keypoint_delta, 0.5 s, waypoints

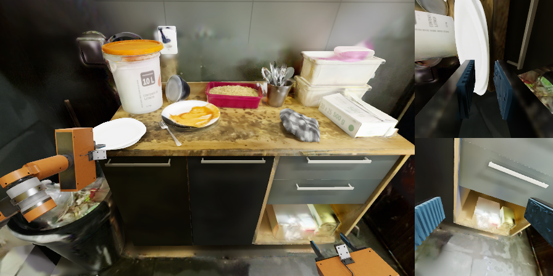R 395 643 323, 0 38 92, 95 -29 12, 88. L -350 410 505, 0 49 87, 1 87 -49, 19. Base. Camera 456, 0 58 81, 100 0 0

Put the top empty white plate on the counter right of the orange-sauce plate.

R500500500 L498523525500493505500500499
